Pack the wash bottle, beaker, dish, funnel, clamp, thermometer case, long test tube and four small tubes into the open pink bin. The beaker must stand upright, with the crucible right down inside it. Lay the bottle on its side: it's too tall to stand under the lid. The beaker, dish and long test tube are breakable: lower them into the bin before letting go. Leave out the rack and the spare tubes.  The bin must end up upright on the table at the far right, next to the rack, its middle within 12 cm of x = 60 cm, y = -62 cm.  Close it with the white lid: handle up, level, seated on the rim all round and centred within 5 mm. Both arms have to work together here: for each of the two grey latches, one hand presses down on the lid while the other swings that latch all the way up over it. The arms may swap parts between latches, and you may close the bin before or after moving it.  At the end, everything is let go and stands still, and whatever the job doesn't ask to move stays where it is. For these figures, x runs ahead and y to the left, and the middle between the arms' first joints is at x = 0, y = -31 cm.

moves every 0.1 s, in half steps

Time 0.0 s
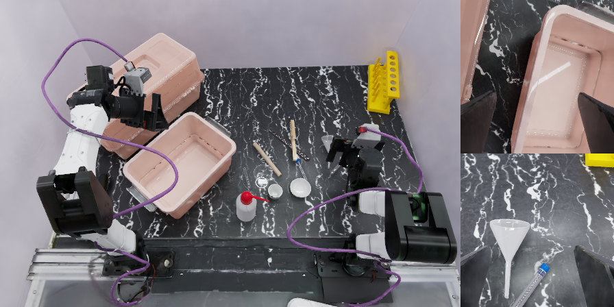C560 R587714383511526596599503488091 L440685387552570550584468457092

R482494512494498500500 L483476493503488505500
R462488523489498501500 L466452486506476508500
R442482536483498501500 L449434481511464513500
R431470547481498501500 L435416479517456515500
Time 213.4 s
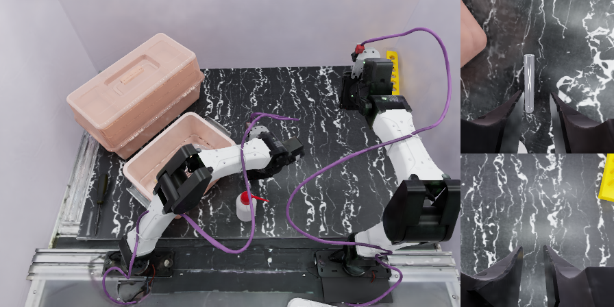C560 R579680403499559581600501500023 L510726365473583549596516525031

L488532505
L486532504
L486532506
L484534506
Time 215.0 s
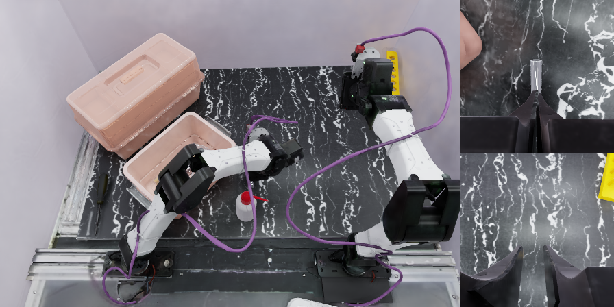C560 R579680403499559581600501500023 L509729366473582550595517524000

L503508497
L502508499
L502482499
L501456496
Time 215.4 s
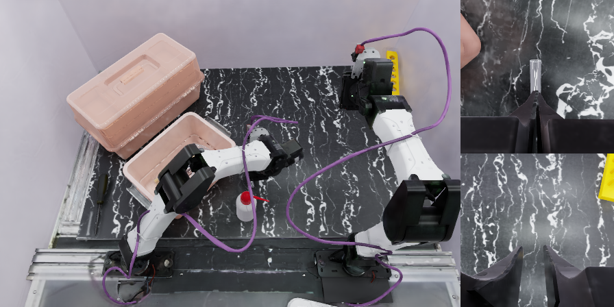C560 R579680403499559581600501500023 L510729366473582551596516524000

L501422496
L497396497
L491388493
L484390491
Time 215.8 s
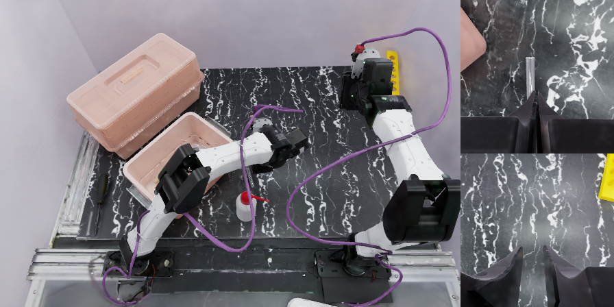C560 R579680403499559581600501500023 L513718367475582551596513525000

L479420488
L479446486
L477470485496500505500
L482474489
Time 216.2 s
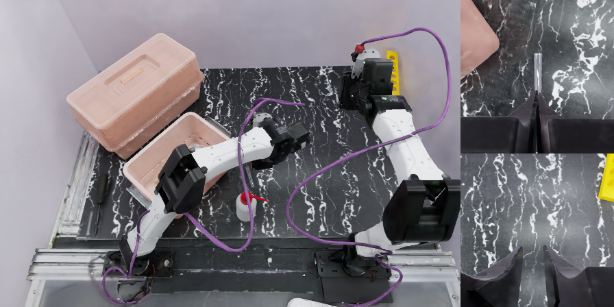C560 R579680403499559581600501500023 L511713366474582550596516524000

L490474493
L490474493
L493474496
L497474497
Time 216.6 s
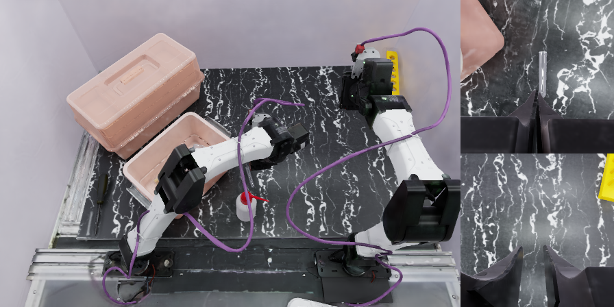C560 R579680403499559581600501500023 L510712366472582549595518524000

L498476499
L502482501
L503492503
hold
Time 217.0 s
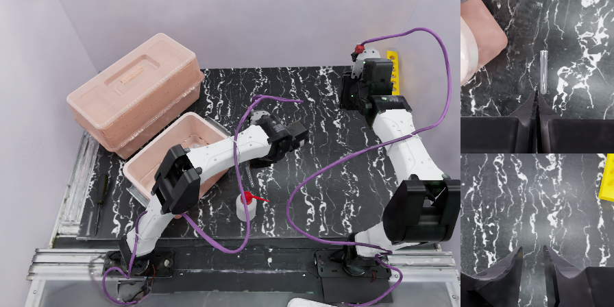C560 R579680403499559581600501500023 L510709365474582550596516524000

L501506502
L502506501
L502506501
L502506501
L502506501
L500506500
L500506500
L500506500
L498506499
L498504499
L498504499
L498504499
L498504499
L508522509504500501514
L515538519510502501508
L516538517510502501508
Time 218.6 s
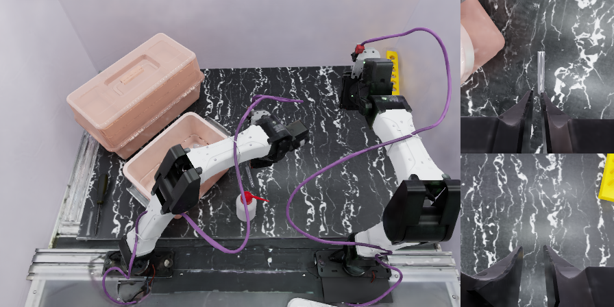C560 R579680403499559581600501500023 L511710366475582551596514525009

L508550509513502504516
L502550501515500506518
L500548494517500505513
L503532490516500501514
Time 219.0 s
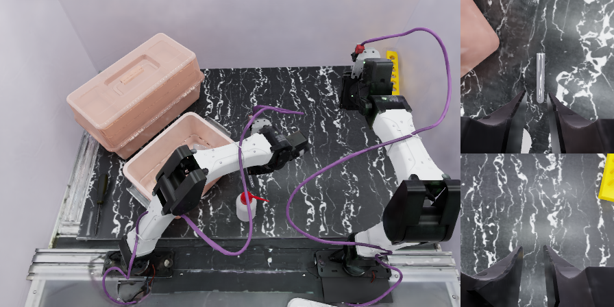C560 R579680403499559581600501500023 L510718365472580553595517525027

L504518493517500499513
L502504499516500496510
L502494501516500496500
L499490498516500496500
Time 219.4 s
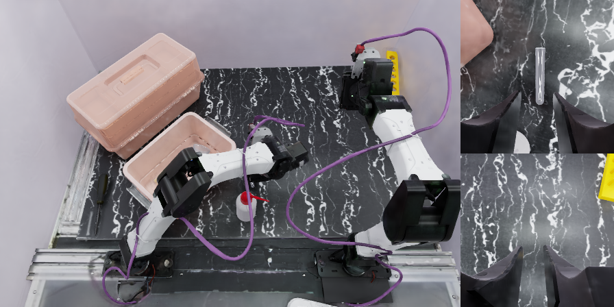C560 R579680403499559581600501500023 L510723362472579554595517525038

L499486496516500496500
L499484498514500496500
L499482502514500496500
L498480506512500495500
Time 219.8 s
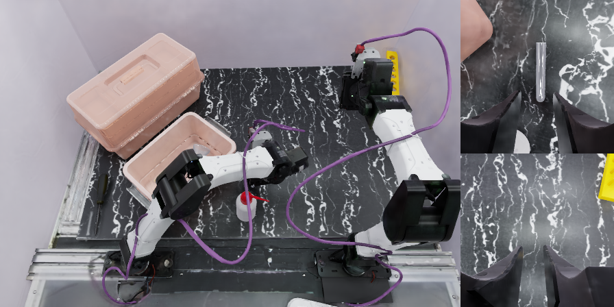C560 R579680403499559581600501500023 L510724361472578556595516525038

L498480508511500497500
L500478508511500497500
L500480508511500499500
L500480508509500498500
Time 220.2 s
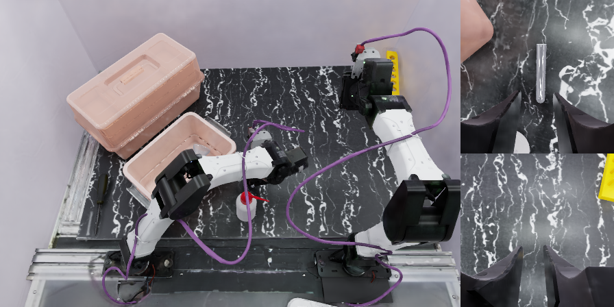C560 R579680403499559581600501500023 L510723361472577557595515526038

L498482506509500498500
L499486504507500498500
L499494502
hold
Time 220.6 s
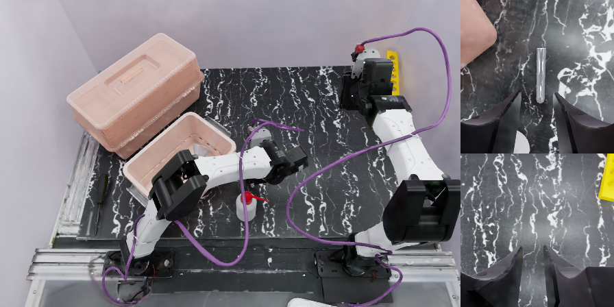C560 R579680403499559581600501500023 L510720362473575560596513526038

L500506500
L499506498
L499506498
L499506498
L499506498
L499506498
L499506498
L500504500
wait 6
L499508502
L499514504
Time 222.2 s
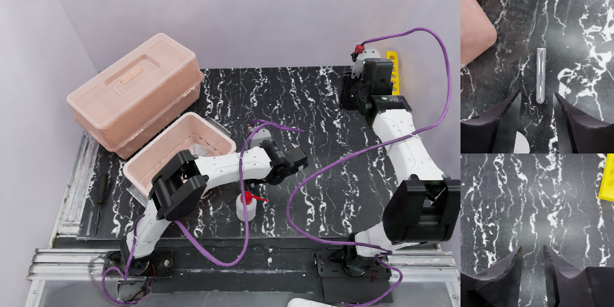C560 R579680403499559581600501500023 L510721362473575560596513526038

L498520506
L497520503
L497524503
L496524505
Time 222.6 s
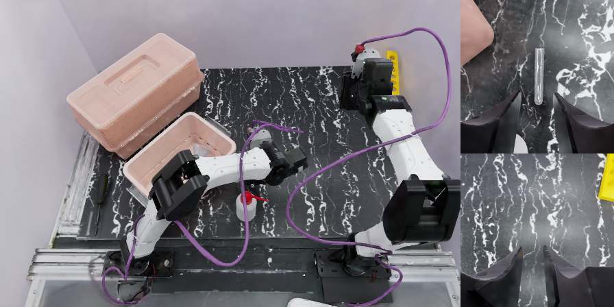C560 R579680403499559581600501500023 L510722362474575561596512526038

L496528507
L496526507
L495528509
L493528509
